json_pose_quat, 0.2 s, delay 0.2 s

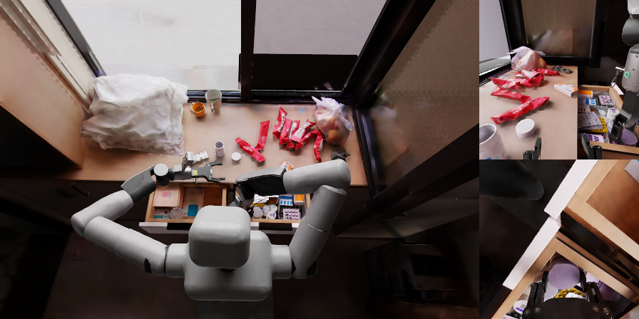R 249 -55 153, -1 0 -100, 82 58 -1, 51. L 404 61 237, 19 -95 -25, -98 -20 0, 70. Camera -86 -36 1298, 46 1 -89, 2 -100 0
{"right": {"position": [0.249, -0.055, 0.153], "rotation": [0.003, -0.460, -0.888, 0.002], "gripper": 0.051}, "left": {"position": [0.404, 0.061, 0.237], "rotation": [0.388, 0.613, -0.500, 0.473], "gripper": 0.070}}

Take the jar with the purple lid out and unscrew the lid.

{"right": {"position": [0.252, -0.054, 0.181], "rotation": [-0.002, -0.467, -0.884, 0.001], "gripper": 0.010}, "left": {"position": [0.381, 0.048, 0.231], "rotation": [0.406, 0.591, -0.529, 0.454]}}
